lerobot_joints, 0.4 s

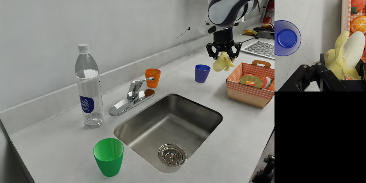R joints -16 22 -16 -109 -17 129 -116, 499 -371 140, -17 -28 -95, -98 -8 20, 53. Camera 276 463 444, 57 -64 -51, -74 -67 0
{"j1.pos": -16.2, "j2.pos": 22.0, "j3.pos": -15.6, "j4.pos": -109.4, "j5.pos": -16.9, "j6.pos": 128.8, "j7.pos": -115.8, "grip.pos": 60}

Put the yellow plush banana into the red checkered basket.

{"j1.pos": -20.1, "j2.pos": 18.0, "j3.pos": -18.6, "j4.pos": -115.8, "j5.pos": -20.3, "j6.pos": 134.6, "j7.pos": -120.4, "grip.pos": 15}
